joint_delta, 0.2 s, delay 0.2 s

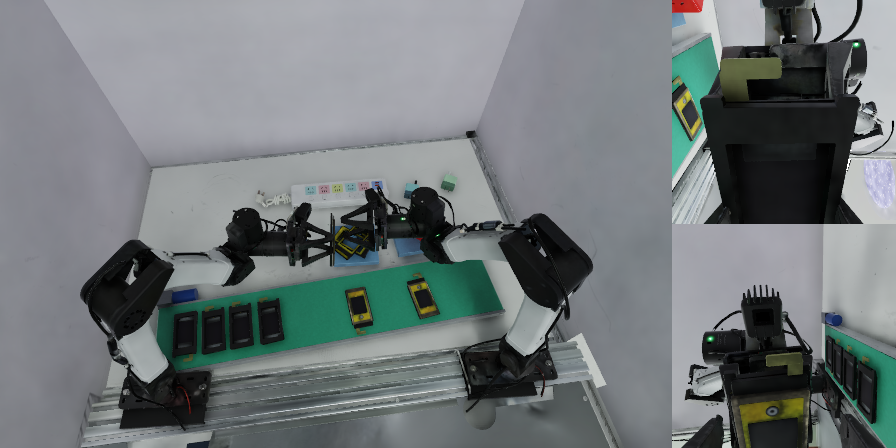R joints 34 102 47 46 -51 85, 297 -45 213, 9 99 -9, -5 -9 -100, 67. L joints -40 104 48 53 52 -88, 254 6 219, -6 -100 -5, 1 -5 100, 56. Camera -180 -6 967, 55 -1 -84, -6 -100 -3

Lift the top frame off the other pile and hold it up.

R527473612083667405499 L488376502096410687485
